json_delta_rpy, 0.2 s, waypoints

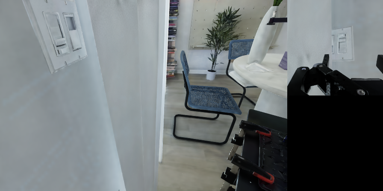R -369 407 469, -1 86 -51, -100 1 3, 79. Camera -488 285 433, 69 51 -52, 58 -81 -2

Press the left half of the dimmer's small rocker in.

{"arm": {"position": {"x": 9.6, "y": -2.5, "z": -13.1}, "rotation": {"roll": -2.4, "pitch": -1.7, "yaw": -0.1}, "grip": 1.00}}
